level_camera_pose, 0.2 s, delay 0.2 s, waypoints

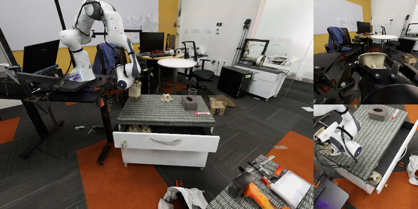R -209 377 1263, 11 11 99, 99 7 -11, 88. Camera 598, 0 47 88, 100 0 0
R448594566511511599599507489088

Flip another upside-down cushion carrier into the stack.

R448596565513512598599505487088
